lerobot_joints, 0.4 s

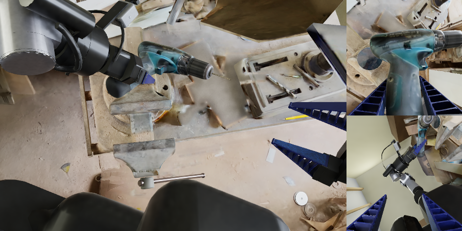R joints -126 -113 95 -116 -2 -60 141, 271 -98 483, 11 95 -29, -50 -20 -84, 70. L joints -47 89 -16 -128 107 67 43, 343 143 257, 31 -51 -80, -22 -86 46, 57. Camera 129 63 859, 25 -2 -97, 34 -93 11
{"right_j1.pos": -126.0, "right_j2.pos": -112.7, "right_j3.pos": 94.5, "right_j4.pos": -115.6, "right_j5.pos": -1.8, "right_j6.pos": -60.0, "right_j7.pos": 140.6, "right_grip.pos": 68, "left_j1.pos": -46.9, "left_j2.pos": 89.4, "left_j3.pos": -16.2, "left_j4.pos": -127.9, "left_j5.pos": 106.7, "left_j6.pos": 67.3, "left_j7.pos": 42.9, "left_grip.pos": 55}

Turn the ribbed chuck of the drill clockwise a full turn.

{"right_j1.pos": -120.5, "right_j2.pos": -115.7, "right_j3.pos": 88.1, "right_j4.pos": -115.4, "right_j5.pos": -2.4, "right_j6.pos": -62.6, "right_j7.pos": 140.6, "right_grip.pos": 68, "left_j1.pos": -88.8, "left_j2.pos": 51.7, "left_j3.pos": -50.0, "left_j4.pos": -107.6, "left_j5.pos": 84.2, "left_j6.pos": 95.1, "left_j7.pos": 12.6, "left_grip.pos": 15}
